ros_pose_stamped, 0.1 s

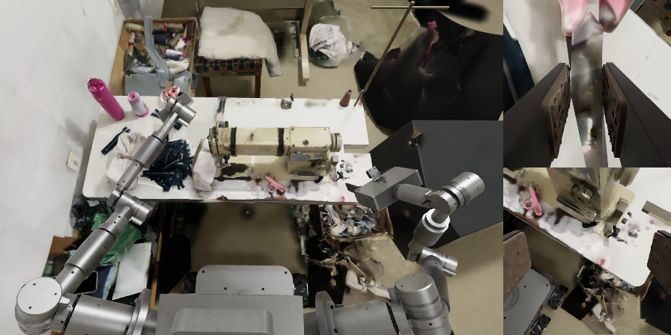R 371 -373 310, 46 27 -84, 51 -86 0, 77. L 787 292 45, 47 16 -87, 60 -78 18, 19. Camera 49 -46 1207, 37 1 -93, 1 -100 -1
right_pose: {position: {x: 0.3708, y: -0.3735, z: 0.3097}, orientation: {x: -0.926, y: -0.252, z: -0.270, w: 0.072}}
right_gripper: {position: 0.0774}
left_pose: {position: {x: 0.7869, y: 0.2918, z: 0.0454}, orientation: {x: 0.908, y: 0.334, z: 0.254, w: 0.006}}
left_gripper: {position: 0.0192}

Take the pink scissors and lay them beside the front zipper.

right_pose: {position: {x: 0.3707, y: -0.3740, z: 0.3084}, orientation: {x: -0.928, y: -0.251, z: -0.268, w: 0.071}}
right_gripper: {position: 0.0779}
left_pose: {position: {x: 0.7915, y: 0.2902, z: 0.0286}, orientation: {x: 0.908, y: 0.332, z: 0.257, w: 0.010}}
left_gripper: {position: 0.0000}
